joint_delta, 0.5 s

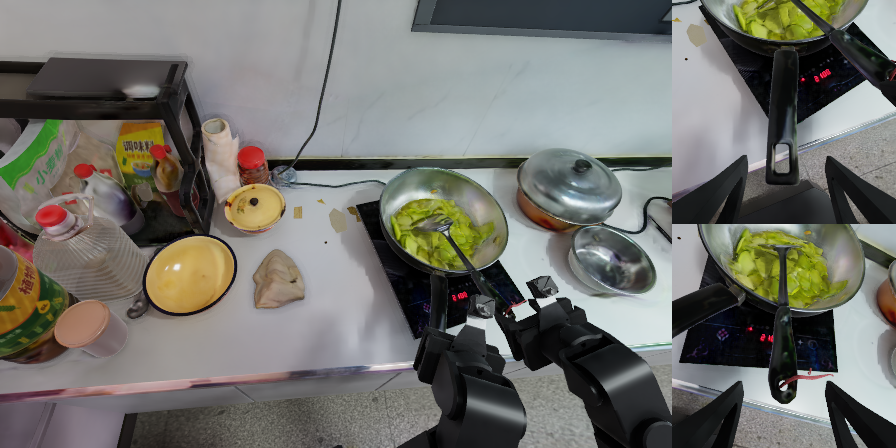R joints -16 28 6 -112 -20 6 78, 465 -280 223, 70 -1 -71, 26 -93 27, 63. L joints 33 12 -57 92 -2 40 -89, 426 -140 221, 60 -22 -77, -34 -94 0, 59. Camera 312 88 736, 56 -11 -82, -8 -99 8

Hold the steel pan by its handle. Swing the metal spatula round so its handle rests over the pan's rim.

R485489519563518502453490 L508498498455546509552494
